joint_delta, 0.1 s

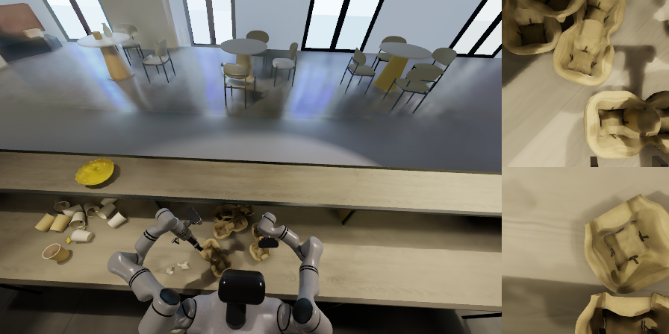R joints 67 97 -113 -81 -128 -97 51, 416 -97 99, 27 3 -96, -11 99 0, 49. L joints -37 -67 93 97 92 105 -176, 302 245 155, 2 -22 -98, -71 -69 14, 64. Camera -44 -33 1188, 66 1 -75, 5 -100 2

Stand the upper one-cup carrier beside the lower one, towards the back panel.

R543534499636472550501506 L500500500500500500500501
